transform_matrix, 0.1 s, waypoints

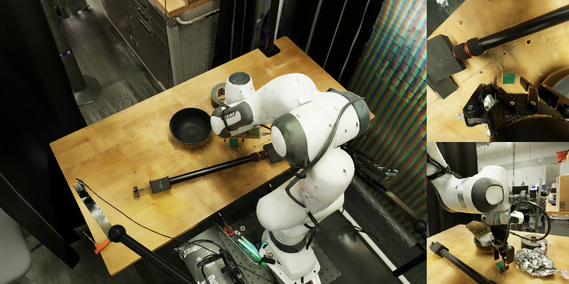R 405 -30 30, 0 1 -100, 49 87 1, 62. Camera -265 427 1210, 49 -27 -83, -47 -88 0
matrix: -0.873 0.489 0.005 0.405 0.489 0.872 0.005 -0.030 -0.001 0.007 -1.000 0.030; gripper: 0.062

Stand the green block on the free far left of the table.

matrix: -0.873 0.487 0.000 0.403 0.487 0.873 0.001 -0.029 0.001 0.000 -1.000 0.019
